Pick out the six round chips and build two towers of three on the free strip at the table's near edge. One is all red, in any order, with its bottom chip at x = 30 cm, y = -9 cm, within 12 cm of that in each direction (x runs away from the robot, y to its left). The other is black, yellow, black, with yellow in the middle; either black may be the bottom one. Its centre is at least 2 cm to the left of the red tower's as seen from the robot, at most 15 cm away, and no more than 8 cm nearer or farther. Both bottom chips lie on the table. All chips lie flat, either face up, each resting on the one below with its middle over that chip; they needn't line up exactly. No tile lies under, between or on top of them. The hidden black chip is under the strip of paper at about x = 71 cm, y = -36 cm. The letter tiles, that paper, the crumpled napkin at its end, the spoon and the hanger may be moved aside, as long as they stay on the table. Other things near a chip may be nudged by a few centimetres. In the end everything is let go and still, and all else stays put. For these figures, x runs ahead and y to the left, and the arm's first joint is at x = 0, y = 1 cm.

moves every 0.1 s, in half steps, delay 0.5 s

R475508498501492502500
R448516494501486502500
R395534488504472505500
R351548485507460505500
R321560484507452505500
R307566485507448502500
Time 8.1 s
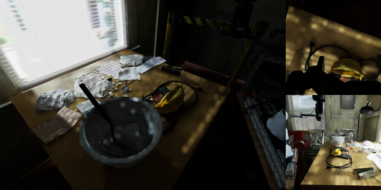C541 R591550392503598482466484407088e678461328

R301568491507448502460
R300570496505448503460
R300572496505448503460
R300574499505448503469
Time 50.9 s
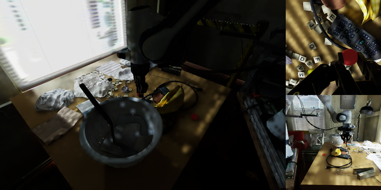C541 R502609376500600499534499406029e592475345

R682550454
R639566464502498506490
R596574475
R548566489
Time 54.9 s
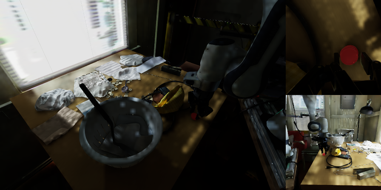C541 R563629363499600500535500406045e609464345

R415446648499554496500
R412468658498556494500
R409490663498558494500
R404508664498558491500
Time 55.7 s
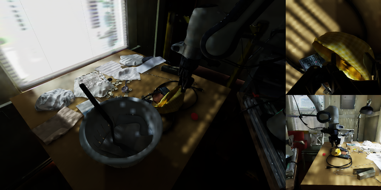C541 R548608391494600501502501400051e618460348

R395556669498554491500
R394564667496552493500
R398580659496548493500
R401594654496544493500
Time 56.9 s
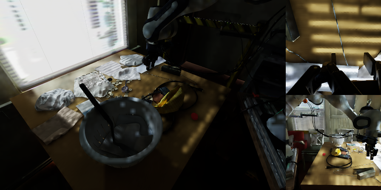C541 R514622456495600503438500422051e584500374

R492518494496504495500
R494518492496504495500
R495518491496504495500
R495518491496504495500
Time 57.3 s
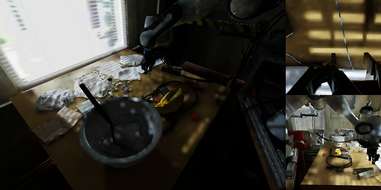C541 R511630458496600504437500422051e582508376

R495518491496502495500
R495516491496502495500
R495516491496502495500
R496510495
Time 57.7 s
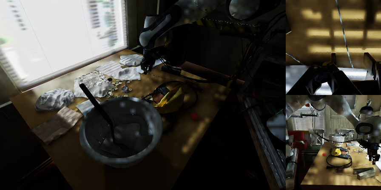C541 R510631459495600504437500422051e582510377

R500506500
R500500503
R503498503
R504496502
R504498502
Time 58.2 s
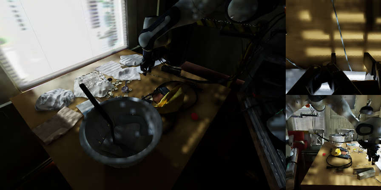C541 R510632458497600502436499423051e581511377

R504498499
hold
hold
hold
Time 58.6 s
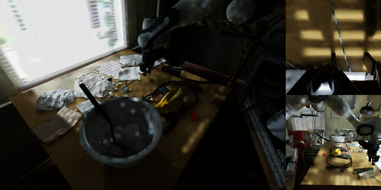C541 R509633458497600502436499423051e581512377

hold
hold
R500500500
R498502501
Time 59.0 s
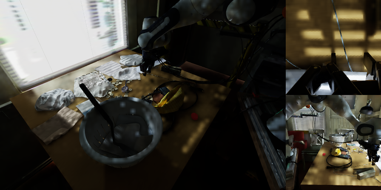C541 R510633458498600502436500423051e581512378

R494502505
R491502508
R486502511
R483504514
R483506517
R481508518
R478508521
R477508522
R473506524
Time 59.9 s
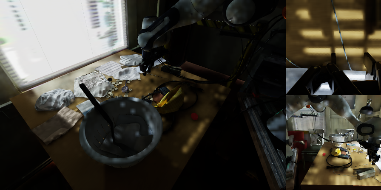C541 R509632458498600502436500423051e581513378

R472506526
R473506524
R474506522
R480508517
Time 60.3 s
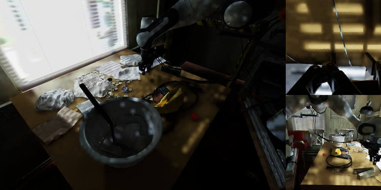C541 R507632460498600502436500423051e581515379

R483508511
R488508507
R489508506
R491508505
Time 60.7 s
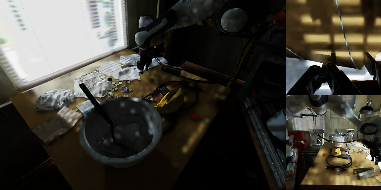C541 R505632462498600502436500423051e581519380

R494506505
R495506504
R497504503
hold
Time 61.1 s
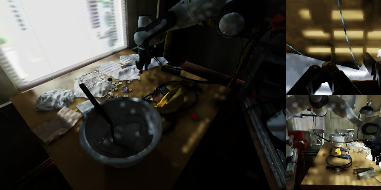C541 R504632463498600502436500423051e581522381

hold
R502496499
R502496499
R502496499
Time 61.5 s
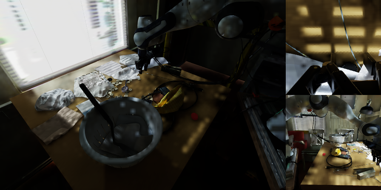C541 R503633464498600502436500423051e581523382

R502496499
R502498499
R503498497
R503498497
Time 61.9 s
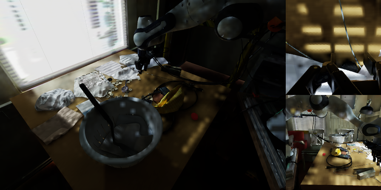C541 R502633464498600502436500423051e581524382

R496494501500516500500
R491490505500532500500
R486490509502544499491
R482494512502550499491
R483500514502544499495
R482508512502538499500
R486514509503524500500
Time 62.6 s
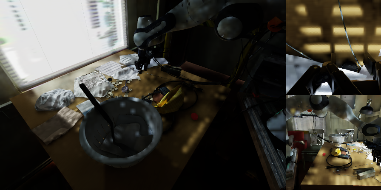C541 R502633464498600502433500426051e581524382

R487516506501512502500
R490514503
R491510502
R493508504
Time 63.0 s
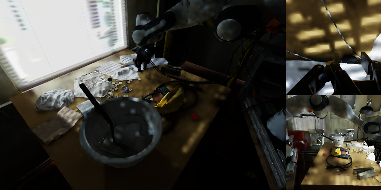C541 R501630465499600502418500443042e581526382

R494506502
R494506502
R496506501
R497504500
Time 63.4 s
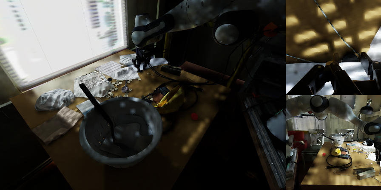C541 R500631466499600503414501449043e581528382

R499504498
hold
hold
hold
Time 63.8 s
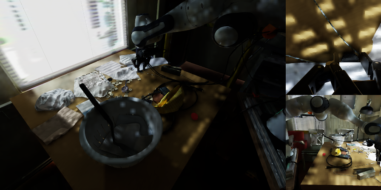C541 R500632466498600502413500450043e581530383

hold
hold
hold
hold
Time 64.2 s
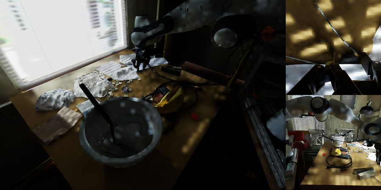C541 R499632466499600503414500450043e581531383

R500496500500500500460
R500496500500500500460
R502498499500500500462
R504500499500500500471
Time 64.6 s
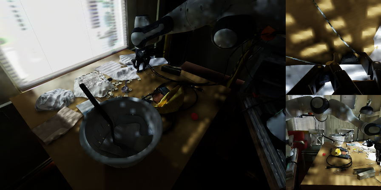C541 R499632466499600503414500450043e581531383

R504500499500500500471
R504500499500500500471
hold
hold
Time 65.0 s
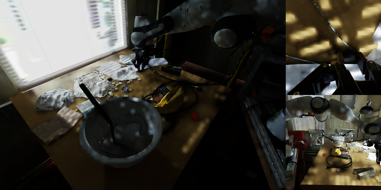C541 R499632466498600503414500450029e581531383

hold
hold
hold
hold
